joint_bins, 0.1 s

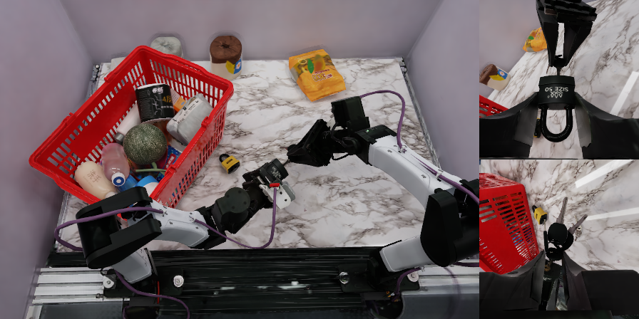R joints 17 83 56 -26 -23 56, 303 -106 129, 40 54 -74, -35 -66 -67, 26. L joints -67 90 27 58 -22 29, 237 -38 139, 71 -70 -8, -64 -58 -51, 53. Camera -162 56 938, 49 -1 -87, -2 -100 0

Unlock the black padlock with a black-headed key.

128 128 128 128 128 128 0 128 128 128 128 128 128 30
